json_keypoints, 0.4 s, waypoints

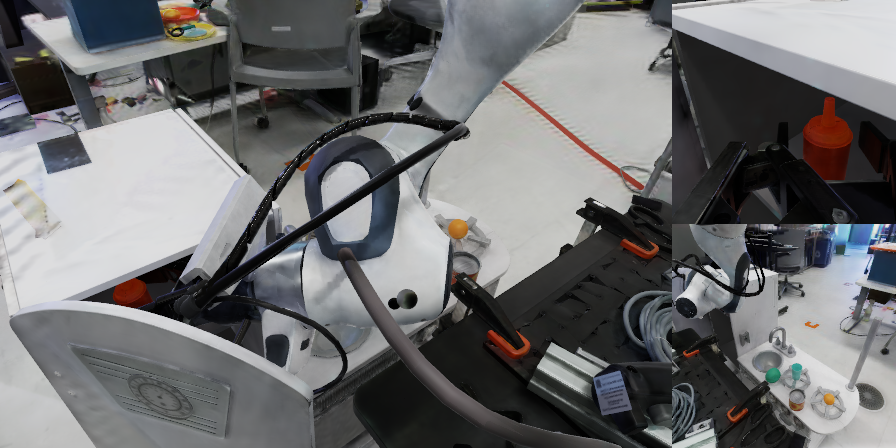R 531 473 297, 64 73 -23, 76 -65 0, 57. Camera 124 463 685, 65 -41 -64, -54 -84 0
{"arm": {"points": [455.0, 384.7, 325.2, 502.3, 498.1, 297.2, 560.7, 447.5, 297.5]}}

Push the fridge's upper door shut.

{"arm": {"points": [388.0, 330.2, 351.5, 433.8, 444.2, 322.9, 493.0, 394.0, 323.3]}}
